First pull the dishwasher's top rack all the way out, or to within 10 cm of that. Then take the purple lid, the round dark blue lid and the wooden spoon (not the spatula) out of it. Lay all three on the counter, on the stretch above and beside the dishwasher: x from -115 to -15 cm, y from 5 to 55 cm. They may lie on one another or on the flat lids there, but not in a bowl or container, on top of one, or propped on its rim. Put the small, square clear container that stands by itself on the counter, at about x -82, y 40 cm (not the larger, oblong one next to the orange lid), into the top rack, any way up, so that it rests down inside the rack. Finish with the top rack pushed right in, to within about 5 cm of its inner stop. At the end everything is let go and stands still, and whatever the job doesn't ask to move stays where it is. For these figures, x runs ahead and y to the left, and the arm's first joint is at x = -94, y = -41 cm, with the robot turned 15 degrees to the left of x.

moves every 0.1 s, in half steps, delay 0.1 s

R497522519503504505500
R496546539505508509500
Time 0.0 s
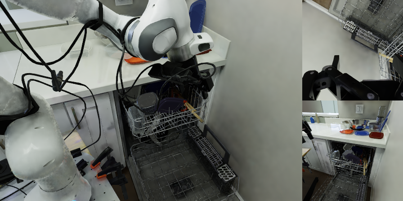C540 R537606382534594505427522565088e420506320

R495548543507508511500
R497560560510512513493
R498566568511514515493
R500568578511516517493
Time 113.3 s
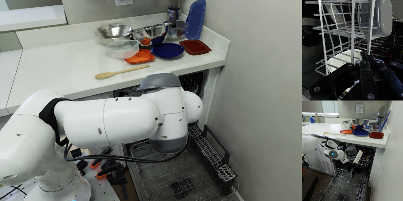C540 R512696479471561573476421556005e508589345

R475504573509502508495
R477504572508502506495
R482504558506502505495e485526542
R487504547506502505495
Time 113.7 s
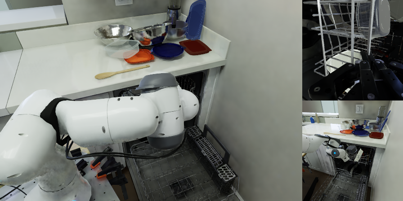C540 R509696487470559575477420555005e506592350

R492504535506502505517
R494506526505502504517
R496506523505502504517
R499512517503502505505
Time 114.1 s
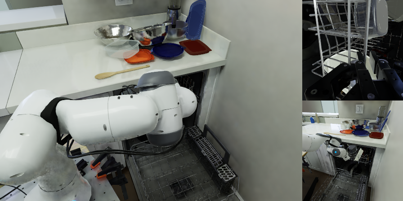C540 R508694490470558575478419554019e505592352

R501518511
R501516508
R501514506
R503510500
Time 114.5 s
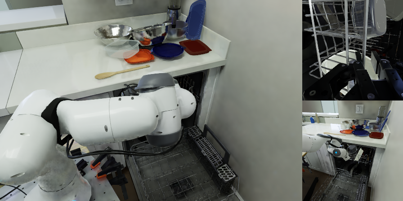C540 R508696492469557577480418553022e505594353

R503504497
R501498496
R501496496
R505484478
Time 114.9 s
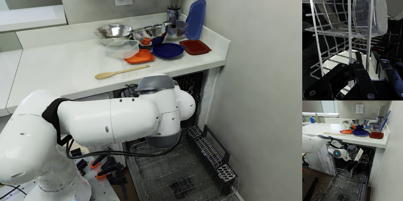C540 R508697492469556577480417553022e505596353

R511472462
R520454436498498499509
R523438413498498499509
R520428395496496499517
R515426385496496499509
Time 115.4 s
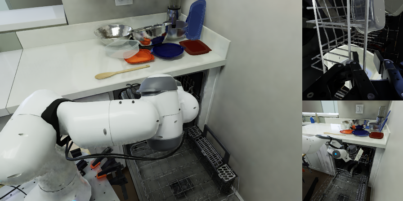C540 R513692488471555578481416552031e506593348

R499444408493494499508
R486464433493494499500
R476484457493494499500
R473494473493496499500
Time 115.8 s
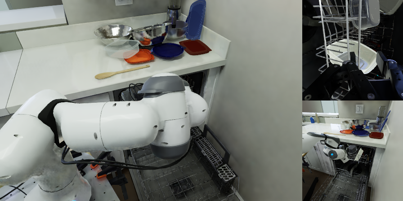C540 R517685478470555578481416551040e509587338

R477496478493498499500
R481496479493498499500
R490496478494498498500
R498498480494500498500
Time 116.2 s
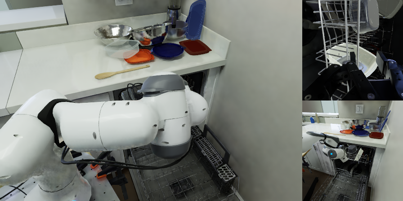C540 R514684477469555578480416551040e509585338

R503500484
R503500490
hold
hold
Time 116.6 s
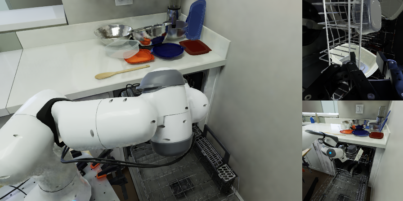C540 R514684475469557576479418553040e509582337

R501502506
R501502506
R501502506
R501502506
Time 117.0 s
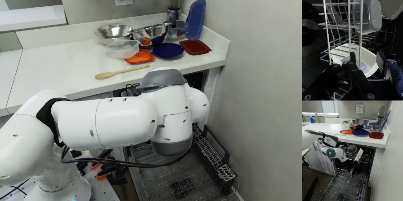C540 R514684475469557576479418554040e509582337

R501502506
R501502506
R501502506
R501502506
R501502506
R501502506
R501502506
R501502506
R502502504
R503502505
R503502505
R505500504
R505500504
R503498503
R502498504
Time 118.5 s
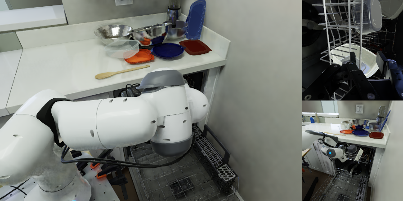C540 R514684475470557576480418554040e509582337

hold
hold
hold
hold
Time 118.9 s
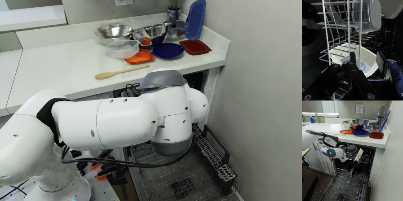C540 R514684475470557576480418553040e509583337

hold
hold
hold
hold
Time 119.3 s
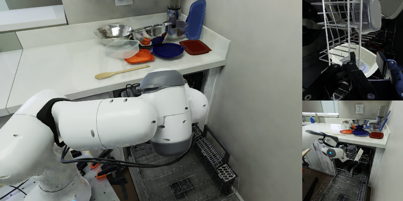C540 R514684475470557576480418553040e509583337

hold
hold
hold
hold
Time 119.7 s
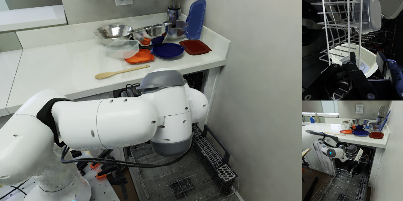C540 R514684475470557576480418553040e509583337

hold
hold
hold
hold
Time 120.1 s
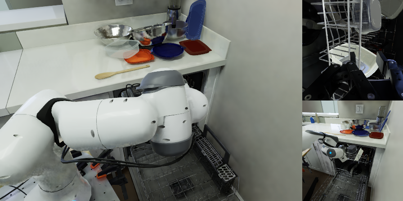C540 R514684475470557576480418553040e509583337

done
